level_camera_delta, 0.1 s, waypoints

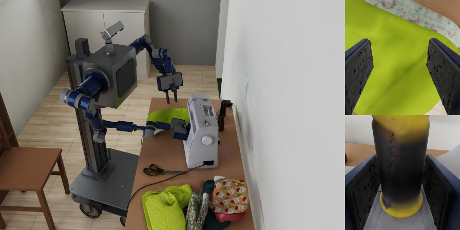R 163 1197 1559, 95 29 9, 9 0 -100, 34. L -3 1076 1730, 10 98 -19, -89 0 -46, 45. Camera 1309, 0 56 83, 100 0 0

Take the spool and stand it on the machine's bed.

R501504500500499500478 L500500500500499500501
